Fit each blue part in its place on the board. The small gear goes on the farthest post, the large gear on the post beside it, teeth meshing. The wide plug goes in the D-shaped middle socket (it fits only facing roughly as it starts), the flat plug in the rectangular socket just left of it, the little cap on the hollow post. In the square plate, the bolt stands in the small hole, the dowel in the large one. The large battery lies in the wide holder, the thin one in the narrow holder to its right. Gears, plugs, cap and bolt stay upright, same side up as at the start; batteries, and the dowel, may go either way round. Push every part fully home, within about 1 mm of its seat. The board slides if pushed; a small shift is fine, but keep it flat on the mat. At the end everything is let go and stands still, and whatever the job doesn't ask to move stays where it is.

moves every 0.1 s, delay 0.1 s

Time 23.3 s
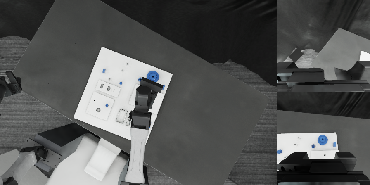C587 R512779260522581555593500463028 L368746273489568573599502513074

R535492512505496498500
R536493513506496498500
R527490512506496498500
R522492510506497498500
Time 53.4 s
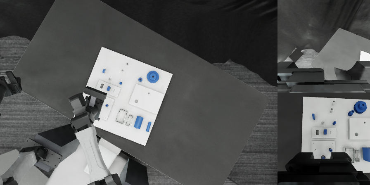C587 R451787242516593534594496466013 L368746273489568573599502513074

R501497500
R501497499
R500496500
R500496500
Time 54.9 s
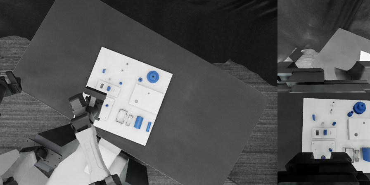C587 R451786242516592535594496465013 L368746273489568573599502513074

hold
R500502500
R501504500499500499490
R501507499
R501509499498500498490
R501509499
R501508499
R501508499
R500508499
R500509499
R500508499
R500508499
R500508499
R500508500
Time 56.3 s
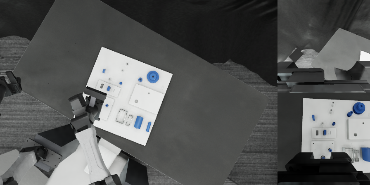C587 R451786242517592535594496465013 L368746273489568573599502513074

R500507500
R500504500
R500502501
R500502501
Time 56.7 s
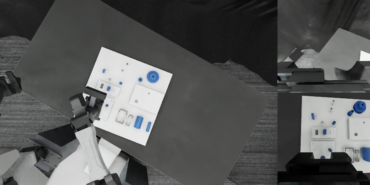C587 R451787241518592534594494465013 L368746273489568573599502513074

R500502501
R500502501
hold
R500502500
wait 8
R499502502
R499501503501500501490
R499503503
R499505503
R498507503500500501490
R498509502
R498509503
R499509503
R499509503
R498509502
R498509502
R498509502
R499509502
R498509502
R498500502501500501490
R498490503503500501490
R498487503504500501490
R498484503504500502490
R498481504505500502490
R498478504506500502490
R498478504506500502490
R498478504506500502490
R498478504506500502490
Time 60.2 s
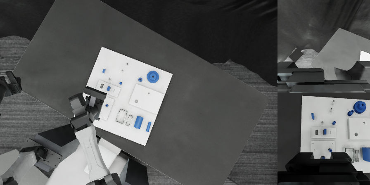C587 R451788242518592534594495465013 L368746273489568573599502513074

R499478503505500502490
R499479501504500502490
R499482500504500502490
R500488500
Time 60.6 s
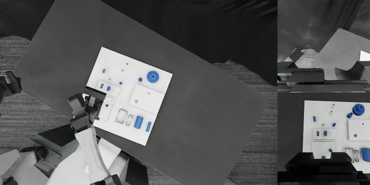C587 R451784243517591537594497465013 L368746273489568573599502513074

R500496499
R500504498
R500506498
R501506498
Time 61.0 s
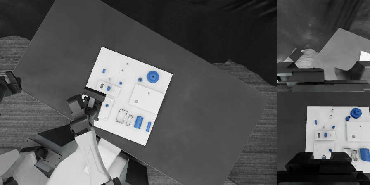C587 R451781243515590540594499465013 L368746273489568573599502513074

R501506498
R500506498
R500505498
R500504499
R500504499
R500504499
R500504499
R500504499
R500504499
R500504499
R500503499
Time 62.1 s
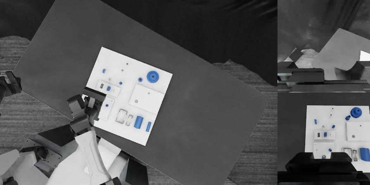C587 R451781243516591539594499465013 L368746273489568573599502513074

hold
hold
hold
R502500499497501499490
R503500498496501499490
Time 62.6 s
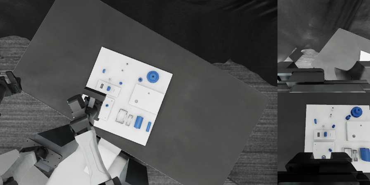C587 R451782242516591539594498465013 L368746273489568573599502513074

R503502499496501499490
R502501501
R501499503
R499499505
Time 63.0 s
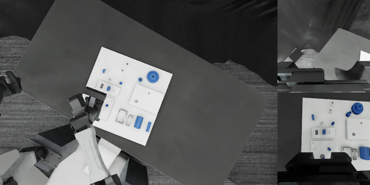C587 R452785241518593533594494465013 L368746273489568573599502513074

R499500505503501502490
R499502505503501502490
R499502505503501502490
R499497507503501502490
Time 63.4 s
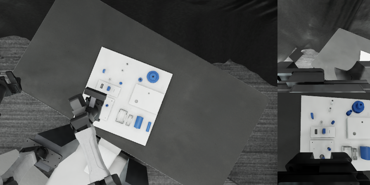C587 R452787240519593532594493465013 L368746273489568573599502513074

R498494509504500502490
R498493509504500502490
R498493508504500502490
R498493509504500502490
R498494508504500502490
R498494506503500501490
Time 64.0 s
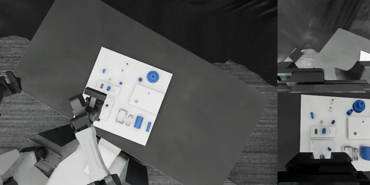C587 R451787241518593533594494465013 L368746273489568573599502513074

R498494505
R499494503
R500496502
hold
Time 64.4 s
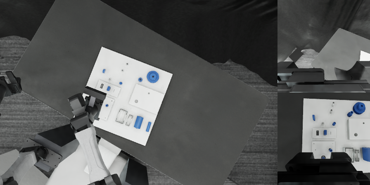C587 R451786242517592535594496465013 L368746273489568573599502513074

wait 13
R501502498
R502505498499500499490
R502508498
R502510498498500499490
R502509498
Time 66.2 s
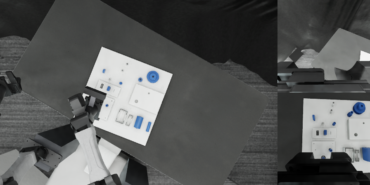C587 R451786242517592535594496465013 L368746273489568573599502513074

R501507500
R501507500
R501507500
R501507500
R501507500
R501507500
R501507500
R501506500
R500505500
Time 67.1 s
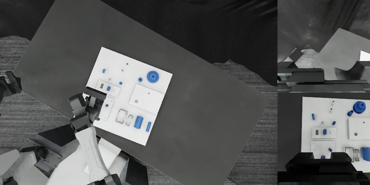C587 R451787241517592534594495465013 L368746273489568573599502513074

R500504500
R500502501
R500502501
R500502501
hold
R500502500
R500502501
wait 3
R500502502
R499501503501500500490
R499504503
R499506503500500500490
R499508503
R499509502499500500490
R499509502
R499509502
R499509502
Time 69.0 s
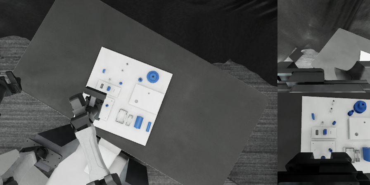C587 R451788242518592534594495465013 L368746273489568573599502513074

R500503500
hold
hold
R500500500500500500519
R500499500500500500519
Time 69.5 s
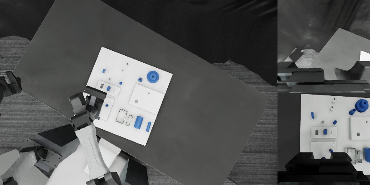C587 R451790242518593533594494465013 L368746273489568573599502513074

R500499500500500500519
R499495499
R498475502505500502500
R496461505509500504500
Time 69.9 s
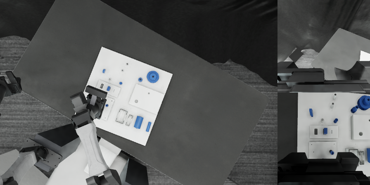C587 R451793242519593531593493465033 L368746273489568573599502513074

R496449505512500505500
R496437506514500506500
R510439499512500506500
R524448491508499505500
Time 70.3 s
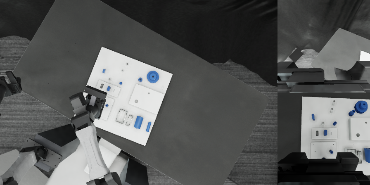C587 R451785243516591538593498464033 L368746273489568573599502513074

R530461486503499503500
R535473483500498503500
R534479481499496503500
R535482476499495503500
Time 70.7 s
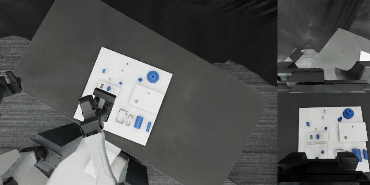C587 R462780241517591537593499462033 L368746273489568573599502513074

R523479483501495504500
R522476487503495504500
R524476488504495504500
R530479482502495504500
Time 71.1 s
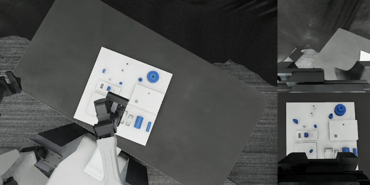C587 R474781235516593533593497463033 L368746273489568573599502513074

R523479486502495503500
R525479487502495503500
R526480485502495503500
R530482480501494503500
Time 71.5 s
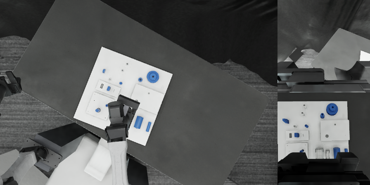C587 R485781231514594530593498463033 L368746273489568573599502513074

R522481484502495503500
R525481485503495502500
R526482484502494502500
R530483480501494502500
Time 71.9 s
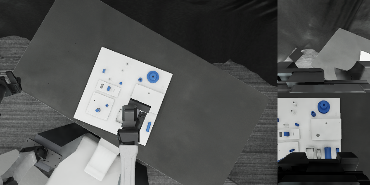C587 R495781226513595527593498464033 L368746273489568573599502513074

R523482485502495502500
R524490484501495502500
R522497484501494502500
R521502483500494502500
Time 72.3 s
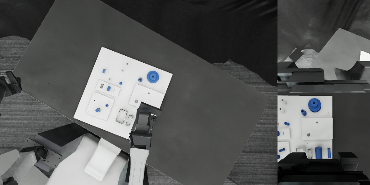C587 R507782221511596524594498465033 L368746273489568573599502513074

R516497488502495502500
R511498495504495501500
R504500500505495501500
R501502500504495501500
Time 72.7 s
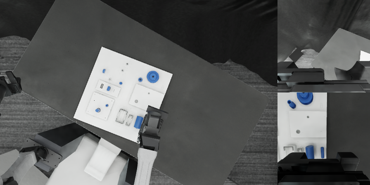C587 R513787217510597521594498466033 L368746273489568573599502513074

R500501501504496501500
R499500503504497501500
R499501503503498501500
R498501502503498501500
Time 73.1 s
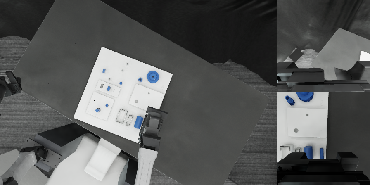C587 R514790217509597522595498468033 L368746273489568573599502513074

R497503501502498501500
R496502500
R496502500
R496502501
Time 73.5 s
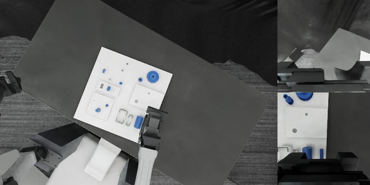C587 R514792217509597523595498469033 L368746273489568573599502513074

R496500500
R496498500
R496496500
R496495500
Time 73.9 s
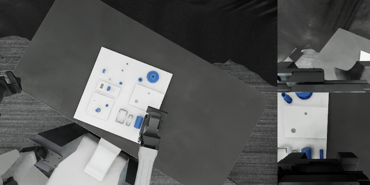C587 R514793217509597523595498469033 L368746273489568573599502513074

R496495500
R496495500
R497495499
R499496499
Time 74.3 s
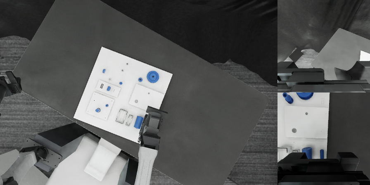C587 R513793217508597523595499469033 L368746273489568573599502513074

R500495499
R500495500
R500495500
R500495500
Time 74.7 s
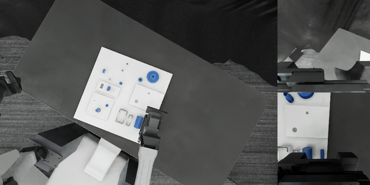C587 R513793217508597524595500470033 L368746273489568573599502513074

R500496500
hold
hold
hold
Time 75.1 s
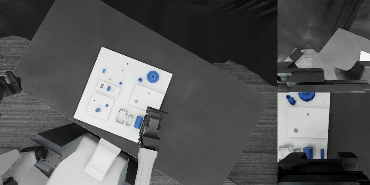C587 R513792217508597525595500470033 L368746273489568573599502513074

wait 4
R501503504
R501505507
R501505507
R501507509
R502509511
R502512513
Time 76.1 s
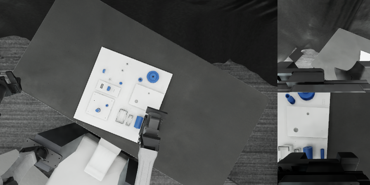C587 R513792217508597524595500470033 L368746273489568573599502513074

R502512512
R502512512
R502510511501499500500
R502509511
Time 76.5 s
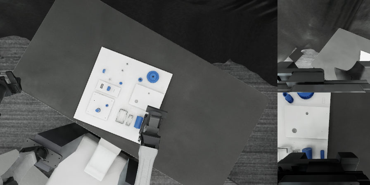C587 R513794218508597523595500470033 L368746273489568573599502513074

R502508511
R501507510
R501507510
R501507509
R501507509
